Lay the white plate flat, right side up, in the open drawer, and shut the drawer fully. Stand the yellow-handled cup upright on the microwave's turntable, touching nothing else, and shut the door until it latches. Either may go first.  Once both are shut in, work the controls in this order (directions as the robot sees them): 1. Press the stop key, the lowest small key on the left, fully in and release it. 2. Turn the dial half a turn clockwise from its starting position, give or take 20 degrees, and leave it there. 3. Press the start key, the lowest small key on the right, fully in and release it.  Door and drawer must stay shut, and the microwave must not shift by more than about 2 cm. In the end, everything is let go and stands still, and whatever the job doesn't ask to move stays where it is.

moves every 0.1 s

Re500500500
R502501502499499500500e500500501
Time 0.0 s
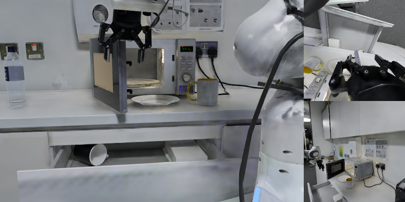C511 R480516451490598515406495466088e566423356

R504501504498498501500e499499503
R507502507497497501500e498499505
R510503511496496502500e498499507
R513503514495494503500e497498509
R516504516493493504500e496498511
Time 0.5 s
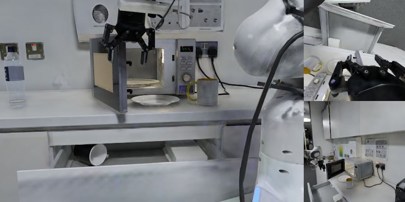C511 R483518453488598512407493463088e566423357

R518504518493492505500e496498513
R519504520492491505500e495497515
R520503522493490507500e495497517
R521503524493490508500e495497519
R522502526493489509500e495497520
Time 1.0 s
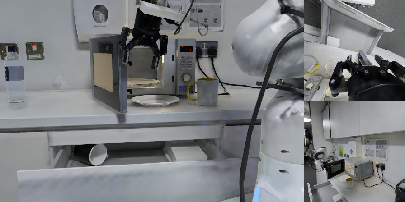C511 R492520461480598503412483455088e565422361

R524501528494489511500e495497522
R525501529495488512500e495498523
R528501531497488513500e496498524
R529500531498488514500e497498524
R531500532500488515500e498499525
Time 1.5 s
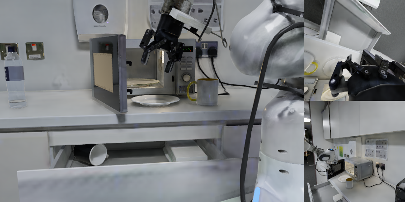C511 R503522471466594495423469445088e564422368

R533499533502488516500e499499525
R536499534504489517500e500500525
R538498535506489517500e501500525
R540498535509490517500e502501525
R542497535511491517500e502501524
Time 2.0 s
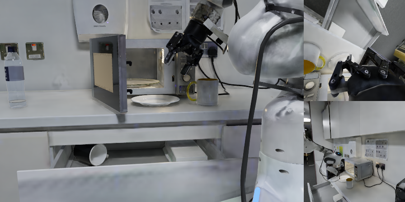C511 R519524482448585496437459434088e565421375

R543496534513492516500e503501524
R545496534515492515500e504502523
R547495533517493513500e505502522
R549495532518494512500e505502522
R550495530519495511500e505503521
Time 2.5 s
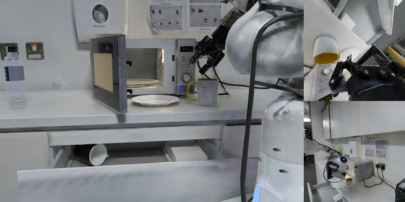C511 R537524493434575507449463422088e567422382

R550495529519496510500e506503520
R550495527520497508500e506503519
R550494525520497506500e506503518
R548494523520498505500e506503516
R547493521519498504500e506503515
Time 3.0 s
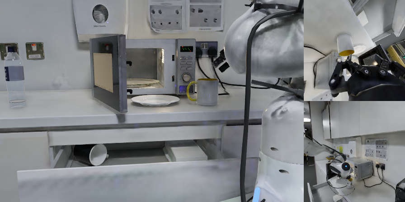C511 R556524501428566523453479414088e569423387

R544494518518499502500e506503514
R541494516517499501500e506503513
R536494514516499501500e505503512
R532494513514499501500e505503511
R527494511512499500500e504502510
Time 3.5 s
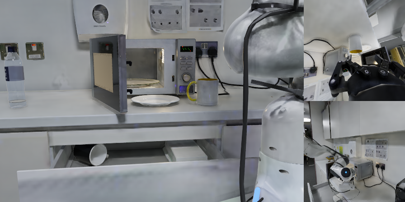C511 R570523504428560534453493412088e571423389

R522495510509499500500e503502508
R515495508507499500500e502502507
R509495507505499501500e501501505
R505495506504499501500
R504495505503499501500
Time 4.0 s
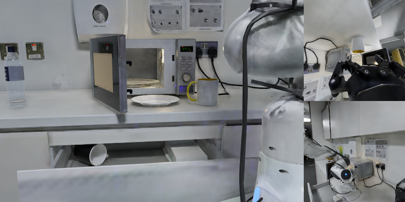C511 R574523506428559538453499412088e572424391

R503495505503499501500
R503494505
R503496504
R503498503
R502499501
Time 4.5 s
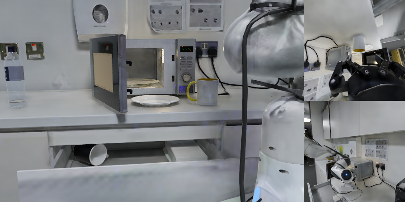C511 R575522507427557539453501412088e572424392

hold
hold
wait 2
R490510505501502502500
R481521510503503504500
R475528511503503505500
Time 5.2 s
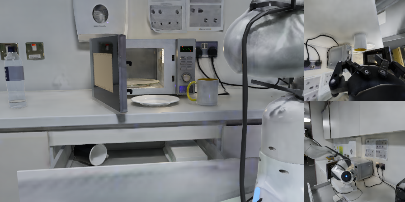C511 R574523509426553541452501412088e572425394

R469537512502503505500
R467540513502504505500
R469538512502504504500
R469537513502504503500
R470535513502504502500
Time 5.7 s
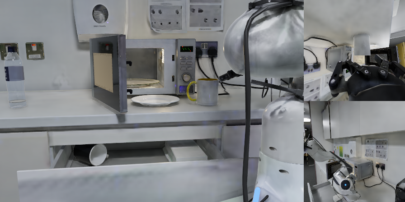C511 R562535515423544547448500414088e570428404

R474530511501504501500
R476527509500503500500
R478522508
R481518508500501499500
R486513506
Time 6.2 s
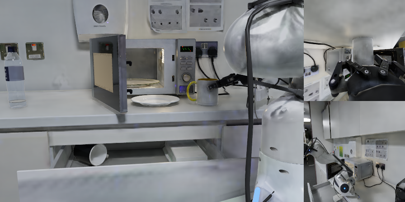C511 R554542519423540549446500416088e567431411

R488511507
R489510507499501497500
R489509506499501497500
R488510506498501497500
R488510505498501497500
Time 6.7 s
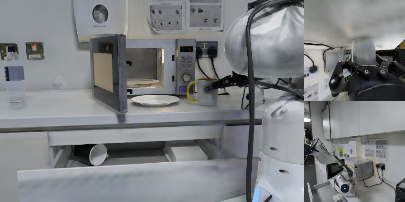C511 R551544521423539550446500416088e566432413

R489511505498501497500
R489511505498501497500
R492509504498500497500
R494508502499500497500
R496507501499501497500
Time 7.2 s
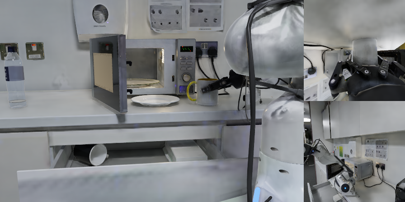C511 R549545522423539550446500416088e566433415

R496506500499501497500
R496506500498501497500
R496506500498501497500
R497505500498500497500
R497502499
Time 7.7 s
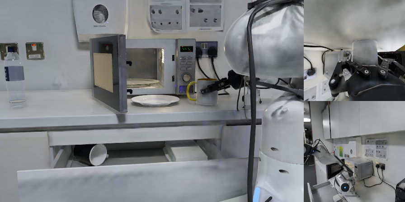C511 R549547523424542550446501416088e565433415

hold
hold
R499498499
R499498499
R499498499
R500498499
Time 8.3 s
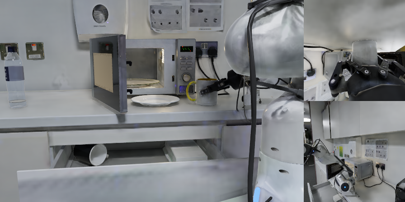C511 R548547523424542550446501416088e565433415

R500498499
R500498499
R500498499
R500498499
hold
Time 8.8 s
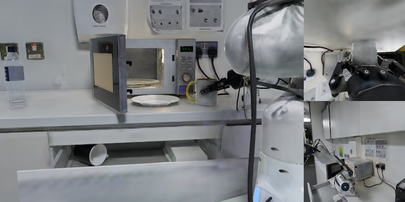C511 R548547523424543549446500416088e565433415

hold
hold
hold
hold
R500501499500501500460
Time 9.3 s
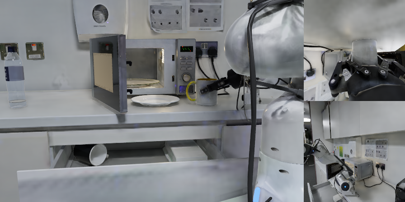C511 R548546523424542549446500416087e565433415

R500501499500501500460
R500501499500501501460
R500501498500500501460
R500501498500500501460
R500501498500500501460
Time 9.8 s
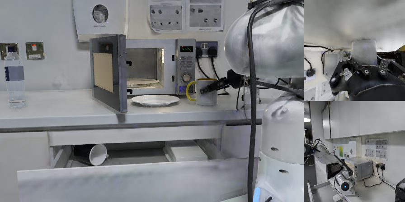C511 R548546523424543549446500416082e565432414

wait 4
R500486498
R500471498
R498449501501509500490
R497428505502517500490
R496435504502515500490
R493450499502510501490
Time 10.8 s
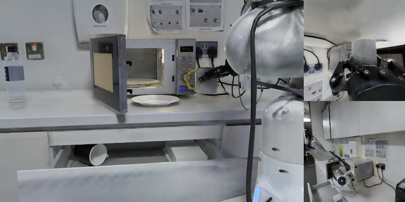C511 R548534524430543557437500423082e565428404

R496470497502505501490
R500485500502503501490
R501491504
R501491506
R500490507
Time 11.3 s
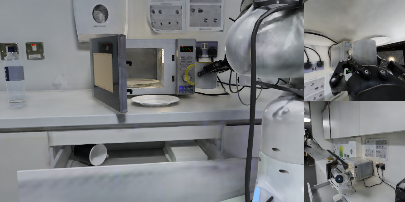C511 R547530522431542559434499425082e565425398

R500491506
R499493505
R499495504
R500498503
R500500502
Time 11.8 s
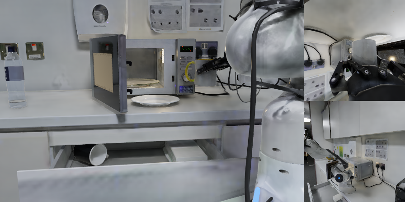C511 R547528523432541560434500425082e565425397

R501502501
R501502501
R501502501
R501502501
R501502501
R501502501
R501502501
R501502501
R501502501
R486502506500502499490
R472501511500505500490
R459500514499506500490
R463500511499505500490
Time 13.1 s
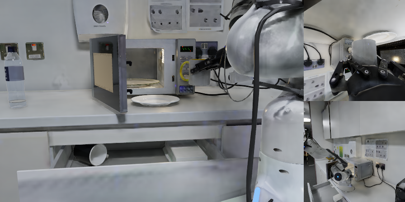C511 R540528526435541563430501428082e563425398

R463500511499505499490
R464499513500506500490
R461499516500508500490
R469500513500506500490
R467501513500506499490
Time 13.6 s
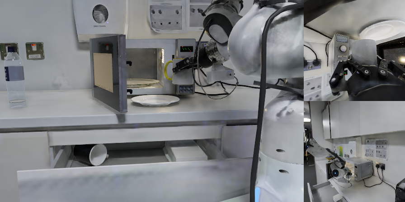C511 R525527530440541568425500434082e559426399

R466500515500506499490
R461500517500507499490
R468500514500505499490
R466500516500506499490
R466500518500507499490
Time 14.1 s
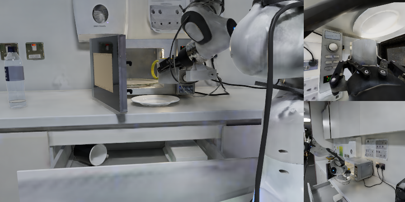C511 R512527534445541573420500440082e554428402

R462500520500508499490
R469500517500505499490
R468501520500505498490
R468501524500505498490
R465501528500506498490
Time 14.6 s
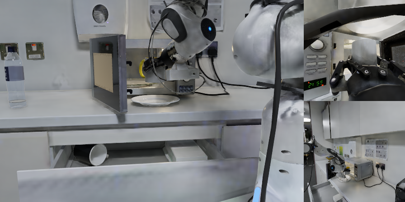C511 R499526540451541577416500446082e548431407

R471501523500505499490
R472502528500504499490
R474503533500504498490e470522522
R473502539500504498490e466527524
R478502533500503498490
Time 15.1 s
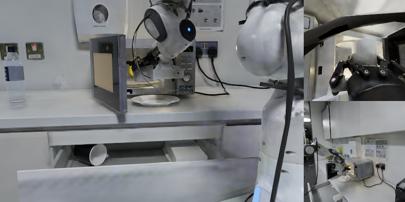C511 R487526548454541579414501450082e539437414

R479503536
R482504541
R483503548
R488503541e481530525
R486505541e482534527
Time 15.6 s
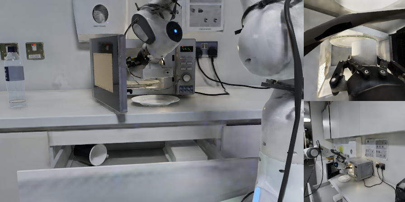C511 R479527560455541579413501450082e532446422

R486506539
R488505536
R488506533
R491507530
R495507528
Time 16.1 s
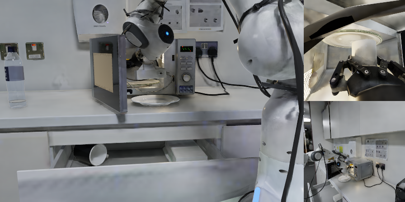C511 R473529569455542579413502450082e527455428

R498506525
R501504520
R503505515
R504506512
R504507510
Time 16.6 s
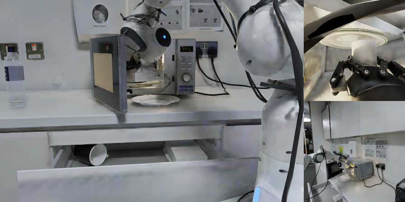C511 R471531573455542579413502450082e526460431

R504508509
R505509508
R505506508
R506503508
R506502507
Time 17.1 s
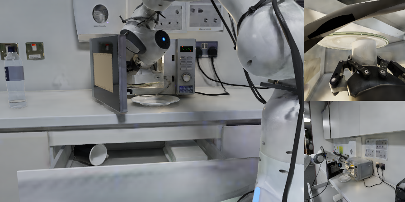C511 R470533574455542579413502450082e526462432

R507502506
R507502506
R507502506
R506502506
R504502504
R502502502
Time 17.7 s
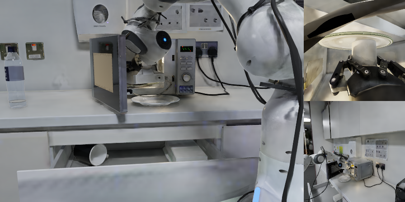C511 R472533576456542580413501452082e526463433

hold
R499502499
R499502498
R499502498
R499502498
R499502498
R499502498
R499502498
R499502498
R499502499
R500502499
R500502499
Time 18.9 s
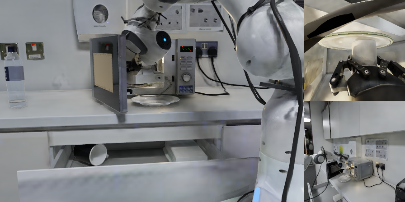C511 R472533576456542580413501451082e526462433

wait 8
R508496487
R516490476500499500490
R518489473
R527485466502496500490
R535482463503494500490
R540481459504493501490
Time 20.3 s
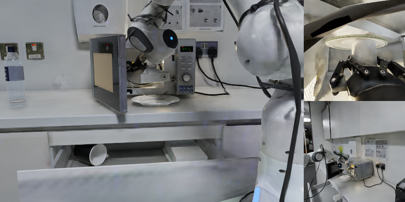C511 R477532570454542578414502448082e530455429

R544484454507491500490
R544488449510490498490
R544489448512489498490
R541491446514490496490
R537492445517490495490
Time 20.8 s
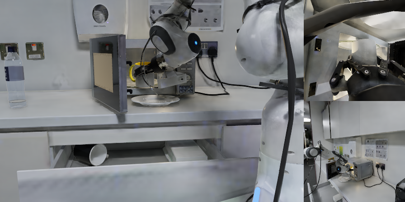C511 R490532557445536575423512438082e537442421

R531493450516492495490
R528497450518493494490e498476462
R526500450519494494490e467488457
R520497458518495495490e453496458
R515495459522494495490e424514452
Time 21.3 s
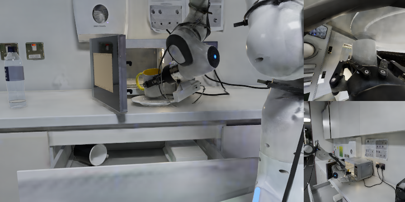C511 R498540541441531574431527433082e534438412

R513495461526494495490e407533451
R512491470525495495490e415537458
R511497474526495493490e409558461
R513515472525496490490
R500500500500500500490
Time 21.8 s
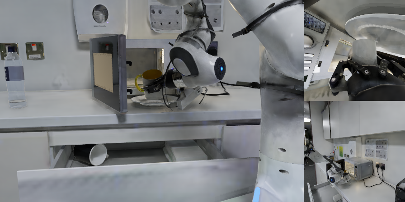C511 R497539532437522574436539434082e515444401

R500500500500500500490
R500497504
R500496503
R500495503
R501494503e511492503
